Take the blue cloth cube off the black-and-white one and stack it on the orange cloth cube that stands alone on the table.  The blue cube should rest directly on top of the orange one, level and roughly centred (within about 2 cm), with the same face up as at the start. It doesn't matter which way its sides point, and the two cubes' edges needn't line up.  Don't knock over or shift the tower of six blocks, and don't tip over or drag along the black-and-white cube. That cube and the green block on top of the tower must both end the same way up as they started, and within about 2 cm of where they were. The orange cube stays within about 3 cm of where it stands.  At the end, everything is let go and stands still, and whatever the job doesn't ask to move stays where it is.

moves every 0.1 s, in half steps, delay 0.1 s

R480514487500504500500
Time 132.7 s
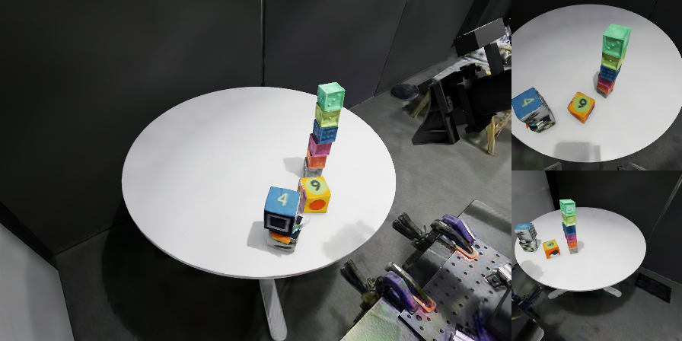C545 R582582349456567560580499560074

R461526473501508502500
R443542460501514502500
R442558459500520500500
R448564463499526498500
R467550483499524498500
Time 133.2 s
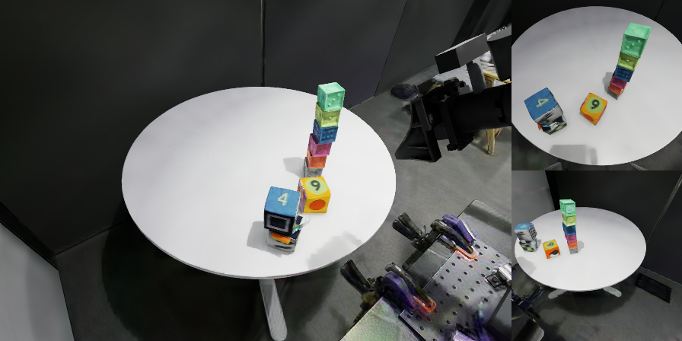C545 R571585342455565561580499560074

R467556487499526498500
R461562483501528497500
R456570477500528496500
R447576470499526496500
R451576475501530497500
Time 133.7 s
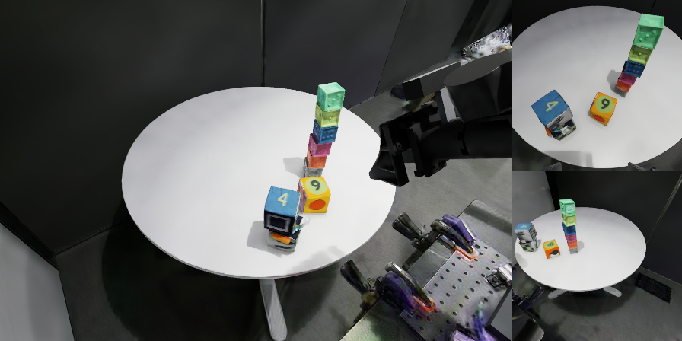C545 R560592335461564566585499552074

R460566482502530499500
R458564482502530499500
R455562484504532500500
R461548490504528500500
R455544490505528502500
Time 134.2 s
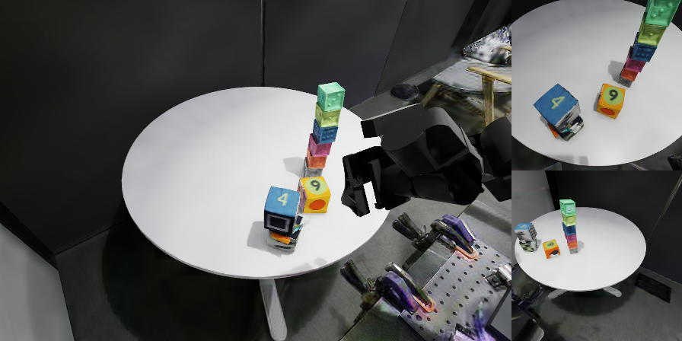C545 R550604329471564571591497541074

R451542492506530504500
R449550492506532504500
R454562488504532499500
R467564492505532496500
R472560500505532496500
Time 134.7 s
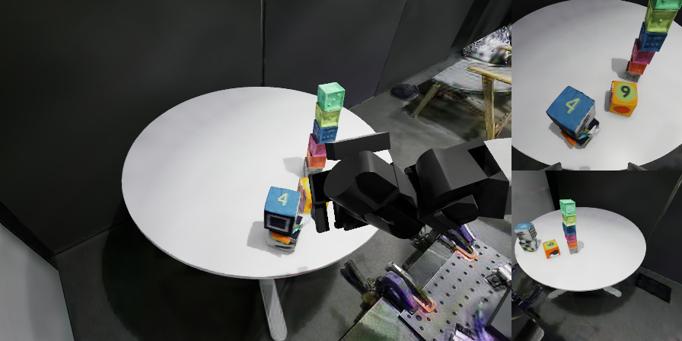C545 R537612326479561576596500527074

R491542504505524496500
R496538506504524494500
R499538507504522494500
R494538507504520494500
R500544506503518490500
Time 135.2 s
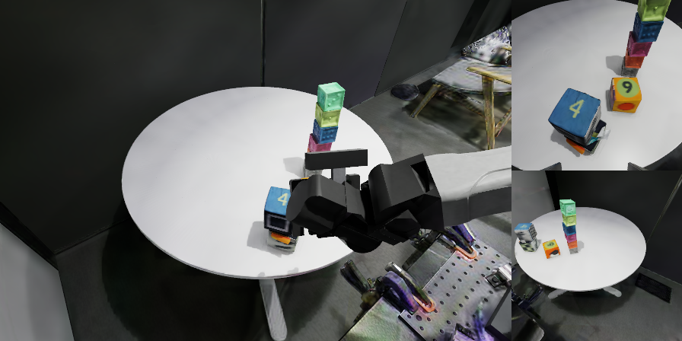C545 R530618327488560580599502513074

R507540506502516488500
R506536509503516490500
R507532508503514490500
R509532507503512490500
R512532508503512490500
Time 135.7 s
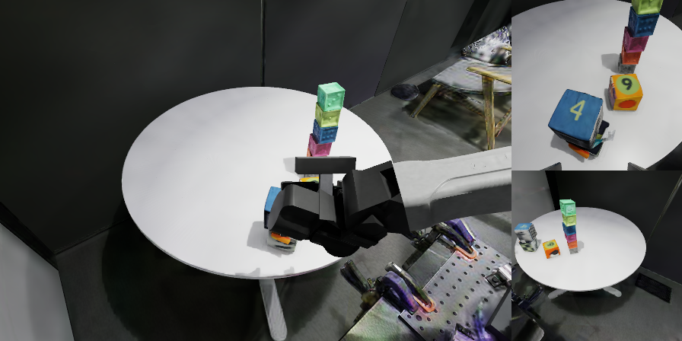C545 R527621329495559581600503504074

R513534510503512490500
R513530510502510488500
R515528505502506488500
R516524502502504488500
R518522501502504488500
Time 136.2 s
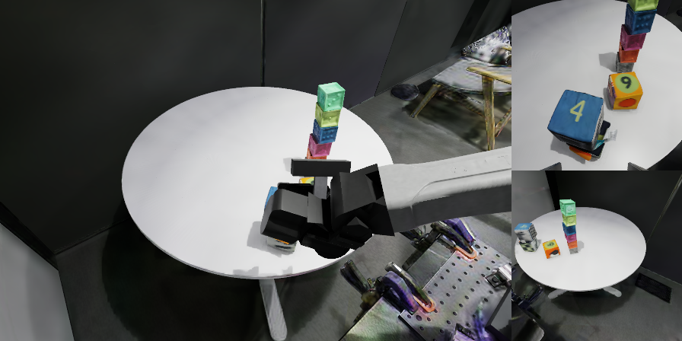C545 R526623329498559581600503500074

R517522504502502488500
R516522502502502488500
R513520501501502491500
R511516500501502493500
R507508501
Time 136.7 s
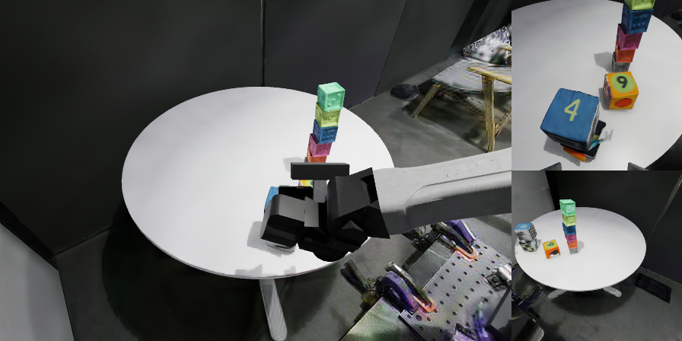C545 R528625329501558581600499499074

hold
hold
hold
hold
R500530500498504501500
R499560503498510501500
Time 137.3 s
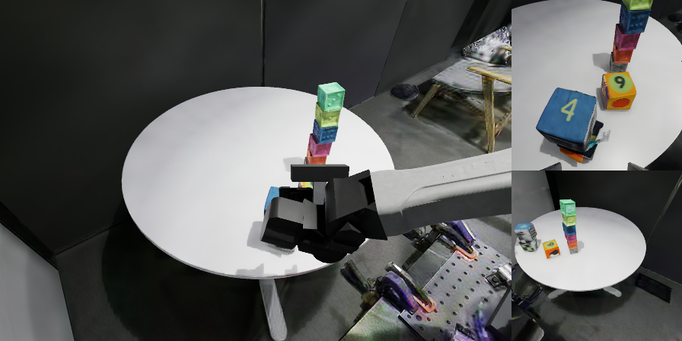C545 R529626330502558582600498498074

R503578514498508501500
R505580522498506501500
R503552523
R500526532500502506500
R496512534500500506500
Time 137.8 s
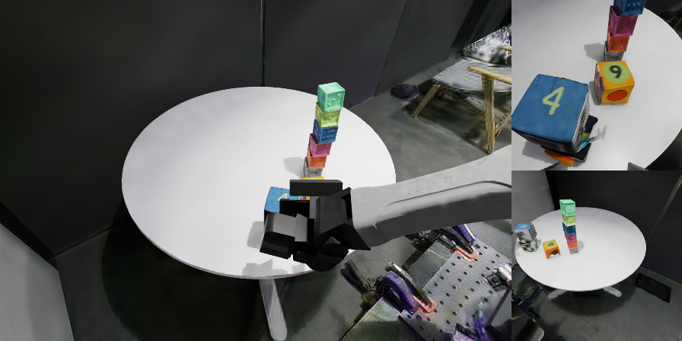C545 R531638332508558581600496494074

R500508532
R506504526
R511502517
R513500510
R510492509499496503500
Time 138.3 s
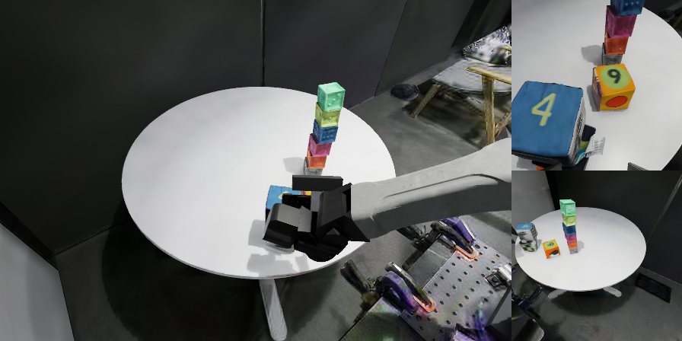C545 R533641337509557581600496492074

R505482513499496507500
R503476514499496509500
R499470513500496511500
R493468509500496511500
R487470505498496512500
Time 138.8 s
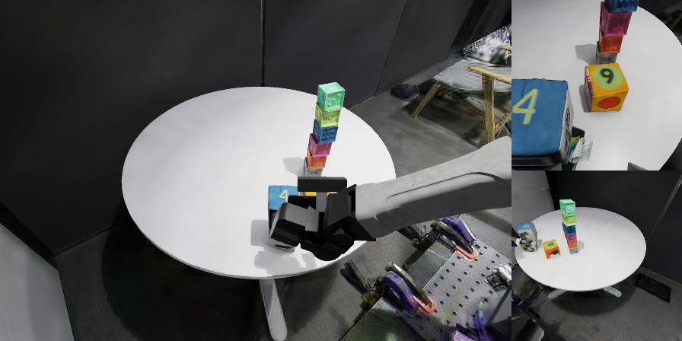C545 R537643339510557582600494493074

R488474503497496510500
R489476500497496510500
R491476499497496508500
R491476499497496508500
R492476501499498507500
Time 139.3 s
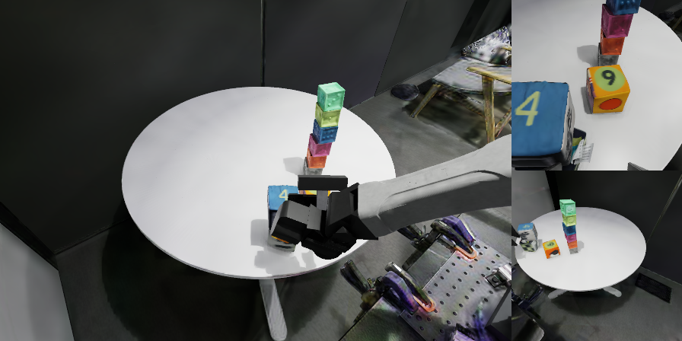C545 R536642339508557582600495494074

R494486500
hold
R501506497
R504508499
R504506499
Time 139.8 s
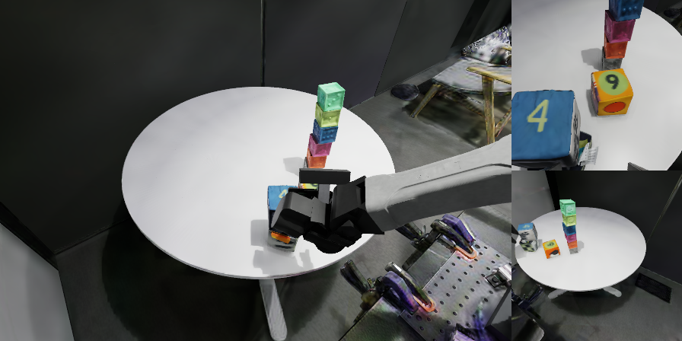C545 R535638340505558581600499494074

R504506499
R502506499
R502506499
R502504499
R502504499
R502504499
R502500488
R501494476
R501462471
R500428472
R484406487502500506500
R469392504506502515500
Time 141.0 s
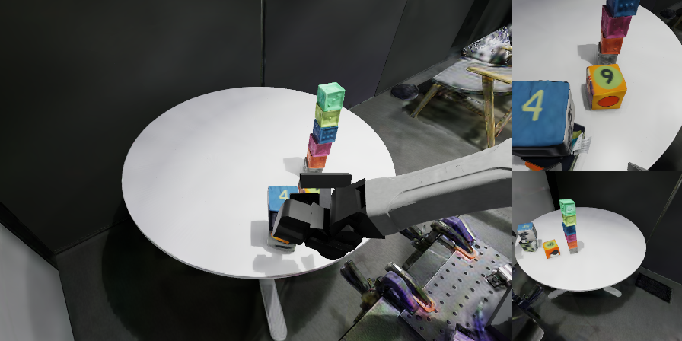C545 R536637336508559580600494495074

R450406520507502519500
R443434525507502517500
R446458526504502511500
R463484521
R478508520501500497500
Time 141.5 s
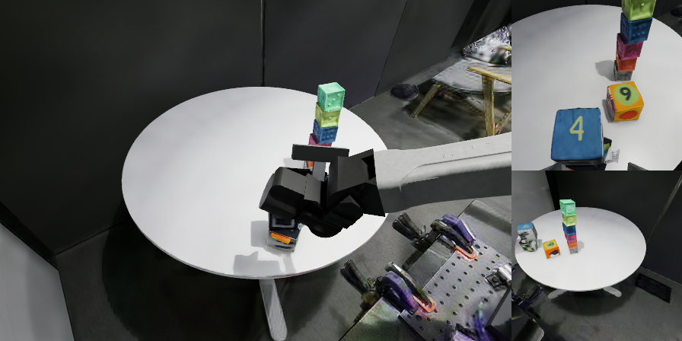C545 R525622338500557582600507495074

R485518517500500494500
R481514516
R476506514
R477502513
R481504512
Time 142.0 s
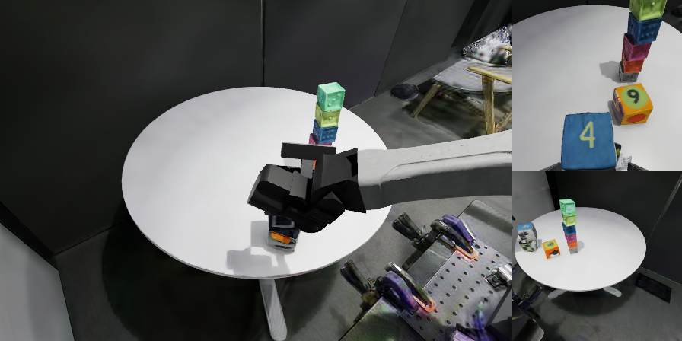C545 R521623341501557582600506495074

R481506512
R484510513
R489510509
R496508506
R500506504
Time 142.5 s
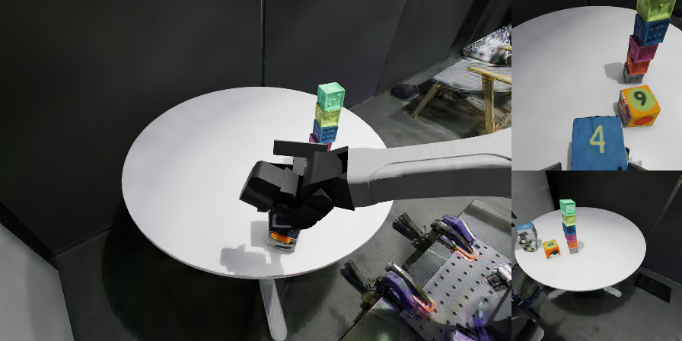C545 R518624343500557582600507495074

R497506503
R497504503
R497504503
R497506503
R501506502
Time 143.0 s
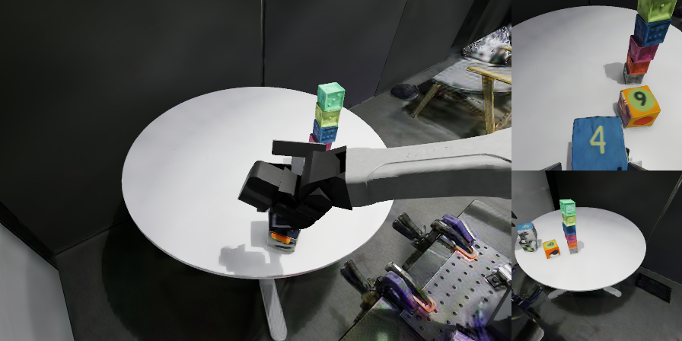C545 R518624343501557582600506495074

hold
hold
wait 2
R500504515
R502508527500498500500
R502512536
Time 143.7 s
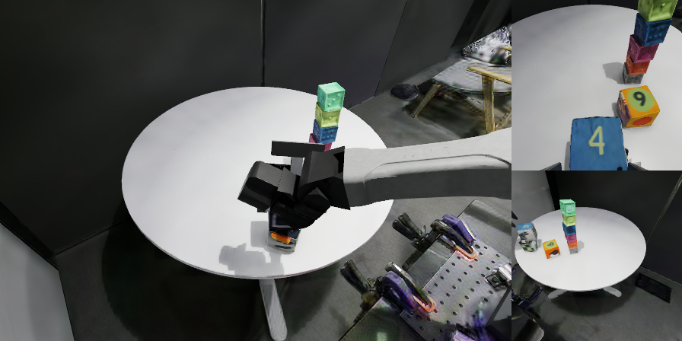C545 R519624344502557582600504495074

R499514535502498499500
R499518524
R497524514
R496524510
R498522512500496500500
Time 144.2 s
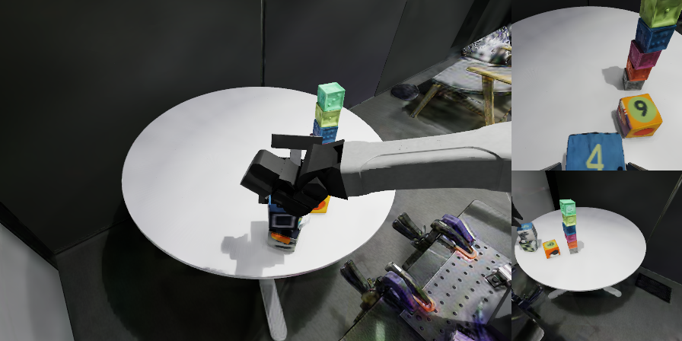C545 R519625350502557582600504495074

R502524514
R503522512
R501516508
R499514503
R499514498
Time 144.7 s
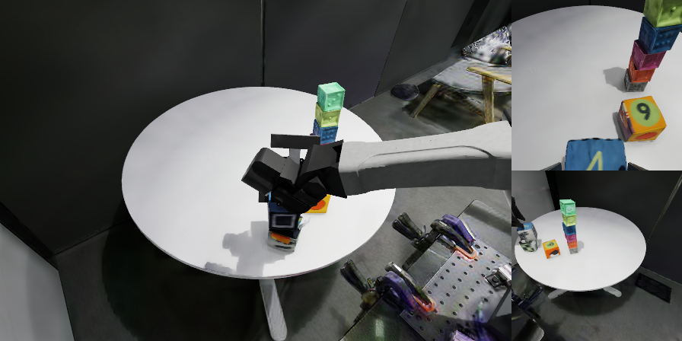C545 R519627352501557582600503496074

R501514497
R501514497
R501512497
R499506498
hold
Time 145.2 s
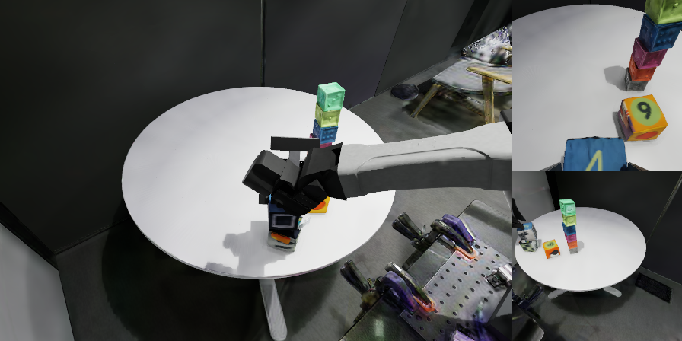C545 R519629352501557582600503497074

hold
hold
hold
R502508499499500496500
R504516499
R504520499498500494500
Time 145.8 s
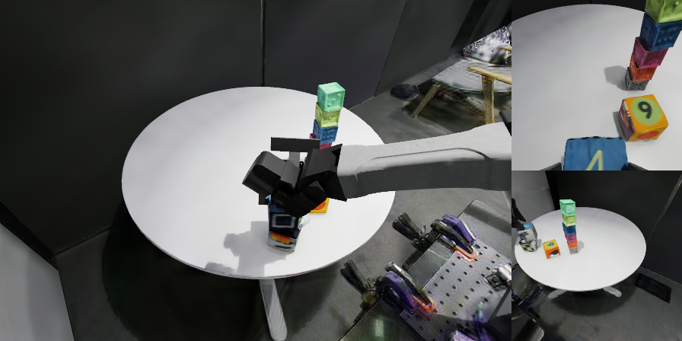C545 R519629352501557582600503497074

R504514499
R504514499
R504514499499500496500
R504518499498500494500
R504522499498500494500
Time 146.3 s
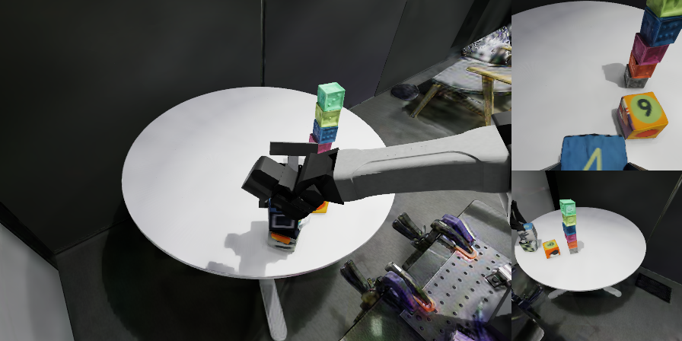C545 R519632352502557582600501497074

R504518499
R502510499
R501504497
hold
hold
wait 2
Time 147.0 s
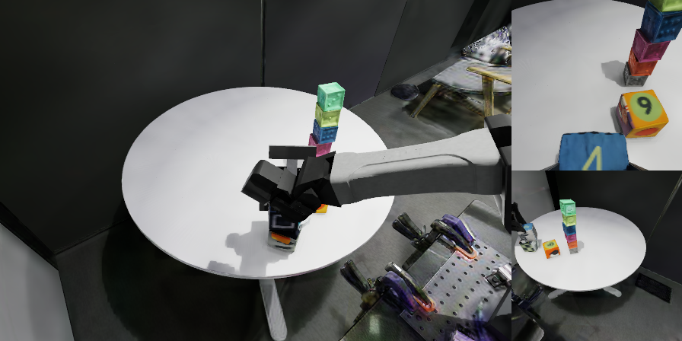C545 R520634352503558582600500497074

hold
hold
hold
hold
hold
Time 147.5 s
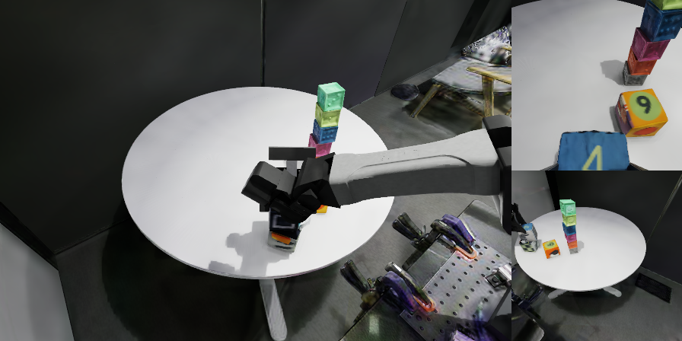C545 R520635352503558581600499497074

R498496501
R498498501
R498498501
hold
R498498501500500500474
R498498501500500500474
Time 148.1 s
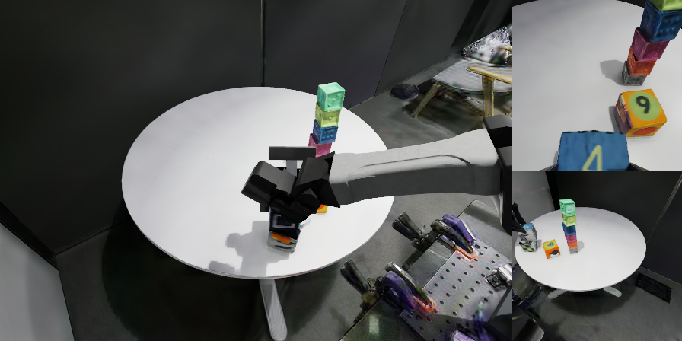C545 R520635352504558581600498497069

R498498501500500500483
R500500500500500500484
R500500500500500500484
hold
R498488501501500504490
R496476501502500506490
R493454503504500511490
R491432504506500515490
R497432510504502511490
R502432514504504509490
R504434516502504506490
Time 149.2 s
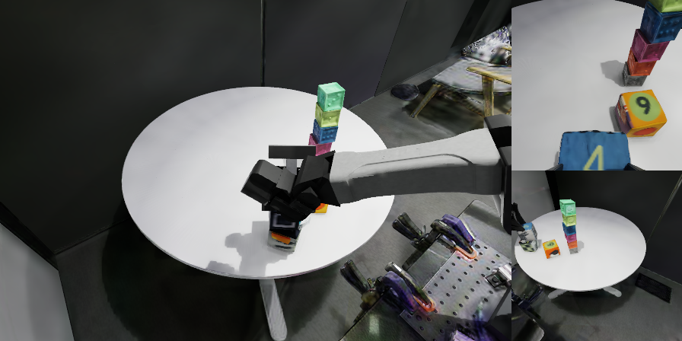C545 R520633352503558581600499497064

R509440518501506504490
R515448520501506502490
R518458519500506500490
R516466513500506500490
R510472509
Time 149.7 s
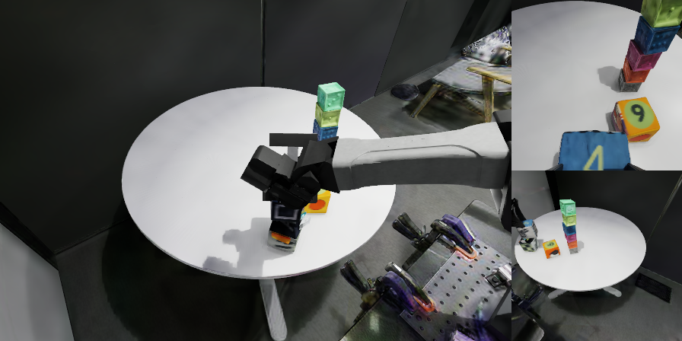C545 R521628354506559581600497495064

R504476505
R504480505
R503482503
R501482504
R500482504
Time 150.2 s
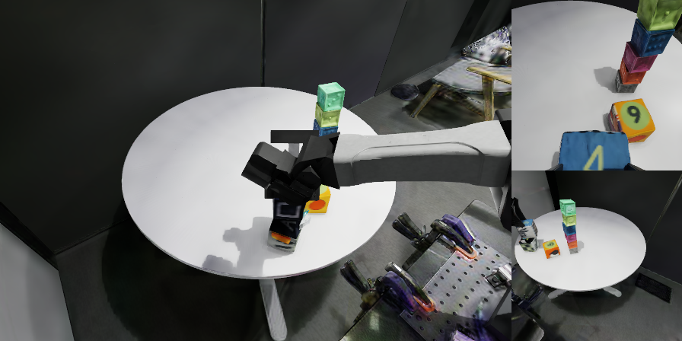C545 R522627354507559580600496494064

R500482504
R500482504
R500482504
R499482503
R498482501
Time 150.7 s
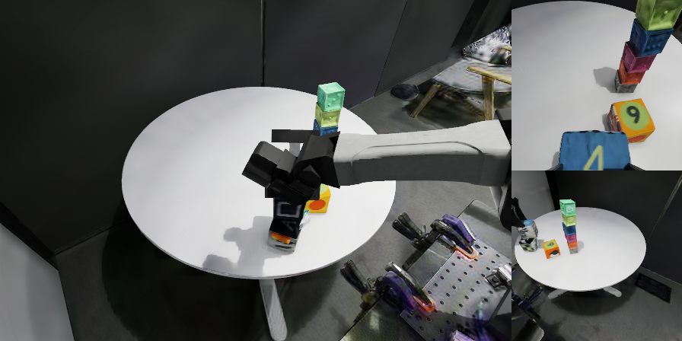C545 R523627355508559580600497493064

R498484501
R498490501
hold
hold
R500504500
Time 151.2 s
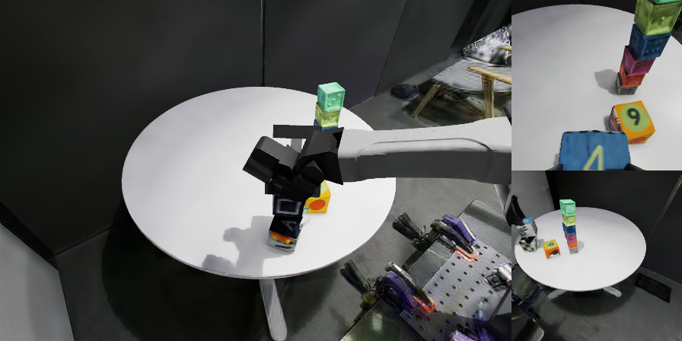C545 R522625355507559581600499493064

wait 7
R515504516
R530504531
R550504549
R564502563
R551498557
R540498555500494504490
R530502548500492504490
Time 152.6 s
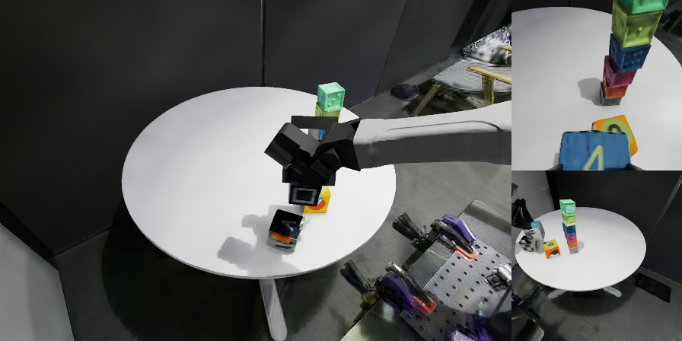C545 R534625366512558581599496488064

R522506534499490503490
R519510527499490503490
R519512525499490503490
R518510523499492503490
R512508519499492503490
